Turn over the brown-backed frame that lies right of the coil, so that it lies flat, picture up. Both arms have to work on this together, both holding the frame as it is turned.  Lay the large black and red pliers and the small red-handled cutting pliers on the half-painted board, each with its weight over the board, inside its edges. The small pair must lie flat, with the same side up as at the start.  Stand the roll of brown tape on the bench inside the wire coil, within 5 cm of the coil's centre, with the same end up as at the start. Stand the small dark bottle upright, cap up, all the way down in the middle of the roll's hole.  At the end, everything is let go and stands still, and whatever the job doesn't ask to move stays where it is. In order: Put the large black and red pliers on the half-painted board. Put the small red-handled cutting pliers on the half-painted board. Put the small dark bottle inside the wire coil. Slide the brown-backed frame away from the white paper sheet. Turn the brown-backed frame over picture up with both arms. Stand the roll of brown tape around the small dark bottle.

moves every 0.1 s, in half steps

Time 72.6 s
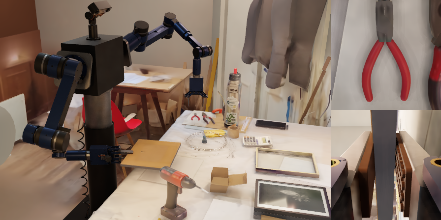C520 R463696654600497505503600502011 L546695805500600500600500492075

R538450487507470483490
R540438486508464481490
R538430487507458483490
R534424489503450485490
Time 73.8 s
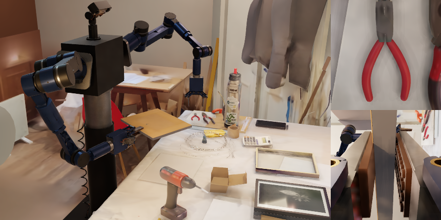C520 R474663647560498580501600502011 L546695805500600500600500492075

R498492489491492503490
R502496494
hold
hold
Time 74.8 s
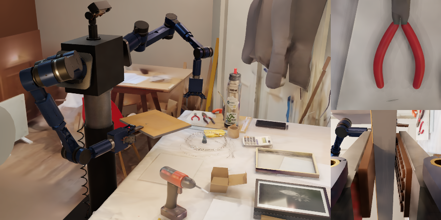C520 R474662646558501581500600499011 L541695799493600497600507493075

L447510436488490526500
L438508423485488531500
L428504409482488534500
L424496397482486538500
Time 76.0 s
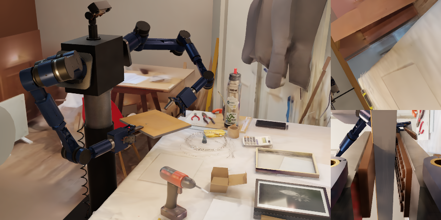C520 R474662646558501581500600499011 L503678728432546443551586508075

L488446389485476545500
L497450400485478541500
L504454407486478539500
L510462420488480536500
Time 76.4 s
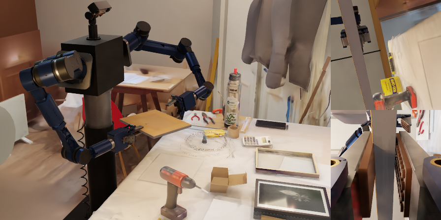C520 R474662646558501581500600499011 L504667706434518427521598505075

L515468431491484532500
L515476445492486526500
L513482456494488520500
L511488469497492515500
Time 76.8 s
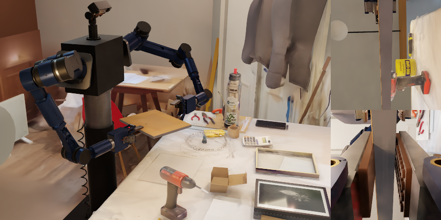C520 R474662646558501581500600499011 L507662695440502420503600500075

L507492483499494509500
L502498494
hold
hold
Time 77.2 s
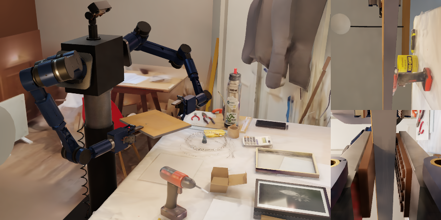C520 R474662646558501581500600499011 L508661693441500419500600500075

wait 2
L487502479
L459506442
L449504435
L471500471
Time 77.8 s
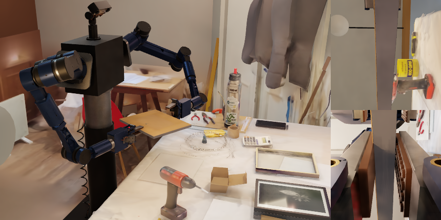C520 R474662646558501581500600499011 L500662684441500419499600500075

L492498494
hold
hold
hold
L500500500500500500460
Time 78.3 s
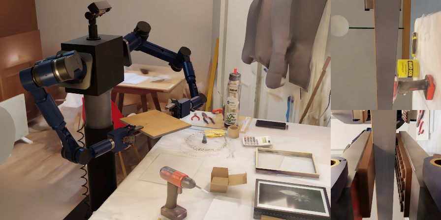C520 R474662646558501581500600499011 L500662684441500419499600500070

L500500500500500500460
L500500500500500500460
L500500500500500500460
L500500500500500500472
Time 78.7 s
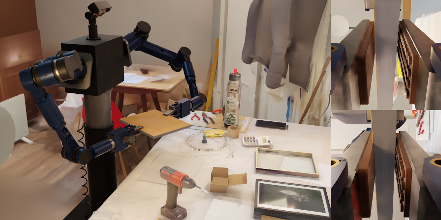C520 R474662646558501581499600500011 L500662684441500419500600500013

L500500500500500500487
L500500500500500500490
L500500500500502500490
L500500500500500500490
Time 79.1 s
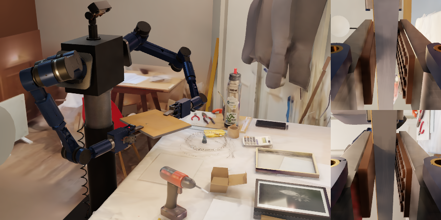C520 R474662646558501581499600500011 L500662684441500419500600500011

hold
hold
hold
hold
R500500500506500509490 L500500500506500509490
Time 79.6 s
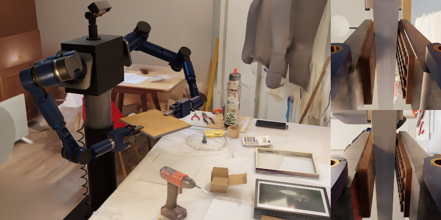C520 R474662646558501581498600501011 L500662684441500419499600501011

R500500500513500516490 L500500500511500517490
R500500500520502528490 L500500500520500528490
R500500500525500538490 L500500500528500538490
R500500500534500547490 L500500500534500547490
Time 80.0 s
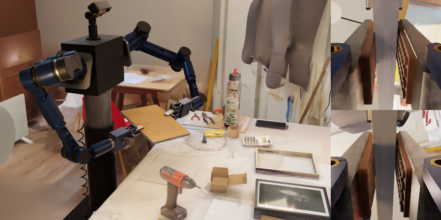C520 R474662646559501581473595519011 L501662683441499419473595518011

R500500500540500555490 L500500500540500555490
R500502500546500561490 L500500500544500563490
R500500500550500569490 L500500500550500569490
R500500500554500574490 L500502500554500574490
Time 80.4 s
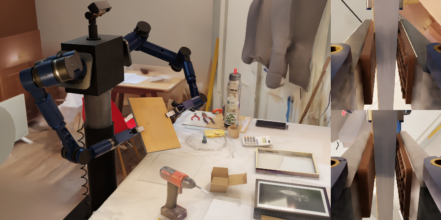C520 R473663646559501581433556548011 L501662683442499419433556548011

R500500500556500578490 L500500500556500578490
R500500500556500578490 L500500500556500578490
R500500500554500577490 L500500500554500577490
R500498500556500578490 L500500500556500578490
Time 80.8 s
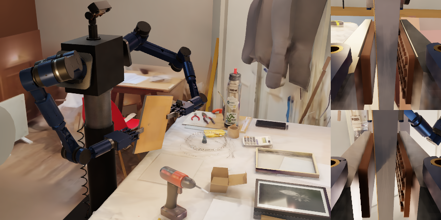C520 R473662646558501581420483558011 L500662684442499419420484558011

R500498500557500576490 L500502500557500576490
R500500500556500575490 L500500500556500575490
R500500500554500574490 L500500500554500574490
R500500500550500569490 L500500500550500569490
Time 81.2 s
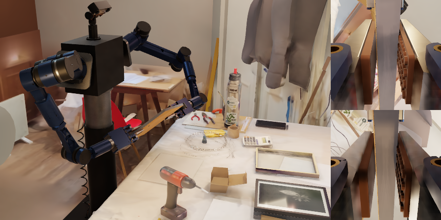C520 R473662646558501581450422537011 L500662684442500419450422536011

R500500500546500564490 L500500500546500564490
R500500500540500555490 L500500500540500555490
R501500498533500548490 L500500500534500549490
R501500498526500537490 L500500500526500537490
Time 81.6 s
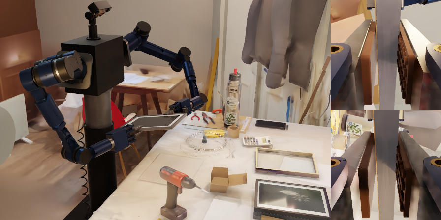C520 R473662647558501581487401510011 L500662684442500419487401509011

R500500500520500528490 L500500500519500525490
R500500500512500518490 L500500500514500519490
R500500500508502513490 L498500499508500513490
R500500500506502506490 L500500500504500505490
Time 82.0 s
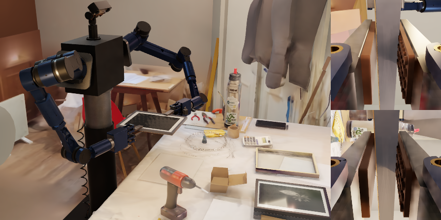C520 R473662647559501581500400501011 L500662684442500419500400500011

R501500498
hold
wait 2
L500500500500500500532
L500500500500500500532
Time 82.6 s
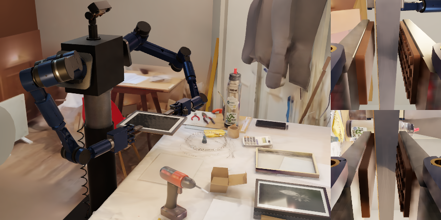C520 R473662646559501581500400501011 L500662684442500419500400500024

L500500500500500500527
L500500500500500500509
hold
hold
hold
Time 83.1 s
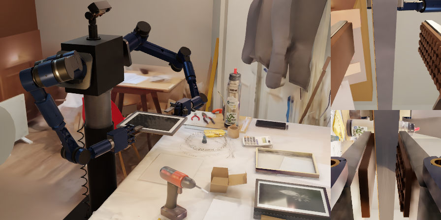C520 R473662646559501581500400501011 L500662684442500419500400500041

L506500509500500500514
L511502517500500500514
L514500519500500500523
L513498516500500500515
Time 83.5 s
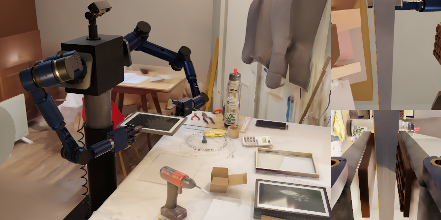C520 R473662646559501581500400501011 L502662687441500419500400500062

L511500512500500500510
L509498511500500500510
L508496513500500500509
L509496511500500500506
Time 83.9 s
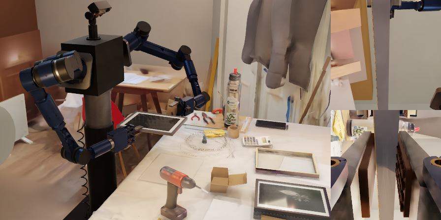C520 R473662646559501581500400501011 L504662689441500419500400500074

L506498509
L507492512
L512486515
L513480513
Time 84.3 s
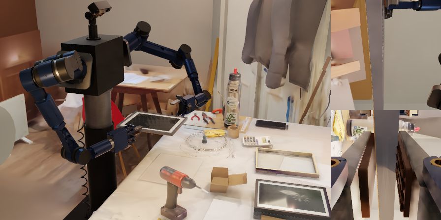C520 R473662646559501581500400501011 L506660692441500419500400500074

L511478512
L506486506
L502496501
hold
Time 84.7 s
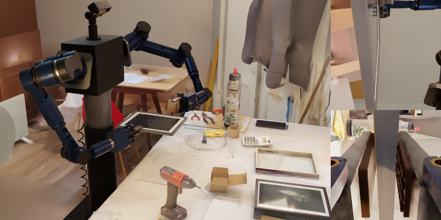C520 R473662646559501581500400501011 L507658694441500419500400500074

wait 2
R502498501
R512488503503504495490
R526476505509510489490
R536466504516516487490
R544460503520520484490
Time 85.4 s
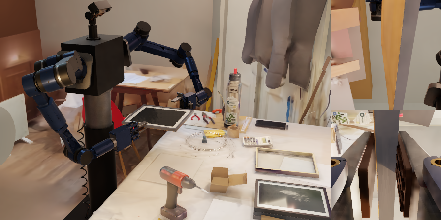C520 R480656646566489574491401493011 L507658694441500419500400500074

R552458498521526483490
R555458489521532483490
R555466482523538484490
R555478474522542488490
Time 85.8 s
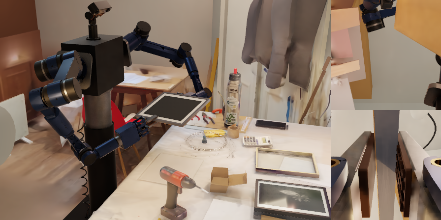C520 R492648642580469551475405482011 L507658694441500419500400500074

R552490469522546493490
R546508463517550499490
R537528462514552507490
R525546469511550512490
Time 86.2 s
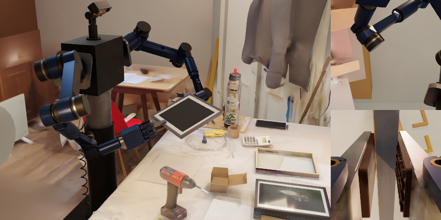C520 R501651633593466513469406483011 L507658694441500419500400500074

R514562478508548520490
R502576487504544527490
R488582499502540533490
R478584512499534538490
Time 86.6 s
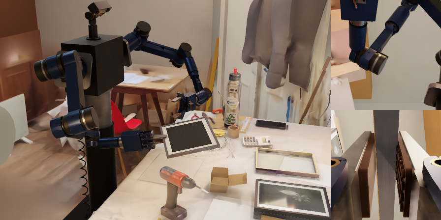C520 R501668630597487480485402491011 L507658694441500419500400500074

R470584521496528538490
R464578529497522537490
R462570535496516536490
R462556535495510533490
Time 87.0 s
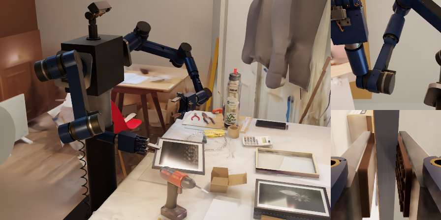C520 R493684636593513465512401495011 L507658694441500419500400500074

R466544530497508527490
R476530525498504518490
R487516516498502511490
R496504507
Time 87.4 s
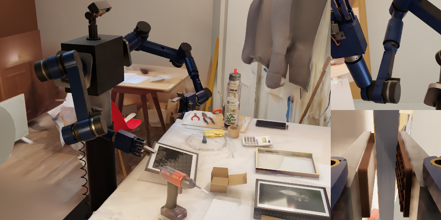C520 R488689640589523461523403496011 L507658694441500419500400500074

hold
hold
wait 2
R500512500
R500522500
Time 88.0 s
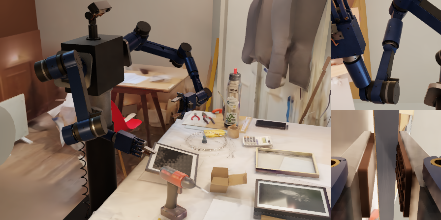C520 R488691640589523461523403497011 L507658694441500419500400500074

R500522500
R500520500
R500514500
R500512500
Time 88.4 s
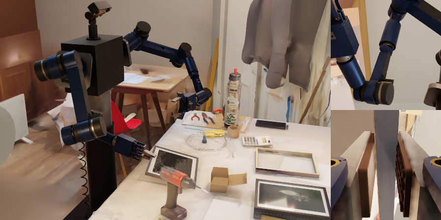C520 R488695640589523461524403497011 L507658694441500419500400500074

R500506500501500498514
R500502500501500498512
R500500500500500500510
hold
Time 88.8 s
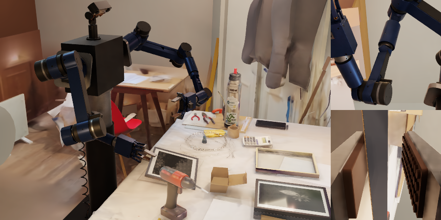C520 R488695640589522461523403497021 L507658694441500419500400500074

hold
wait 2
R500502500502500508505
R500506500503500517505
R500508500503500521508
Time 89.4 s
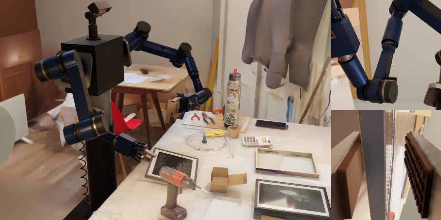C520 R488696640587530462531405495025 L507658694441500419500400500074

R499512502502500526506
R501512503503500528508
R501512503506500528505
R502512501504500527505
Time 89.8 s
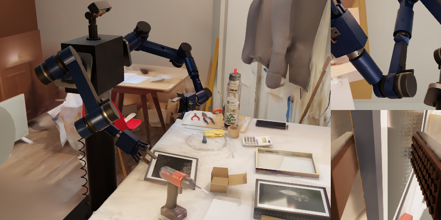C520 R487700640578549462551414493033 L507658694441500419500400500074

R502512501502500526500
R503506502503498521500
R502506501504500519500
R499502502503500509500
